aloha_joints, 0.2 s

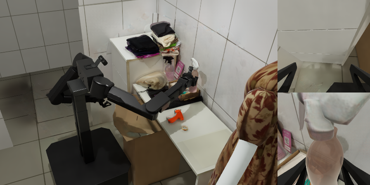R joints -70 49 55 -69 -74 13 24, 783 -309 228, 88 45 -18, 45 -89 -2, 58. L joints -41 -7 4 110 -1 2 -11, 317 264 -204, 85 8 -52, 0 -99 -15, 100. Torso joints 153. Base. Camera -333 -1624 1239, 37 74 -56, 89 -45 0
[-0.718, -0.120, 0.063, 1.926, -0.010, 0.037, -0.197, 1.00, -1.227, 0.847, 0.963, -1.198, -1.297, 0.219, 0.417, 0.58, 0.153, 0.000, 0.000, 0.000]

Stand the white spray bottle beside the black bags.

[-0.718, -0.120, 0.063, 1.926, -0.010, 0.037, -0.197, 1.00, -1.209, 0.875, 0.960, -1.158, -1.293, 0.267, 0.392, 0.44, 0.153, 0.000, 0.000, 0.000]
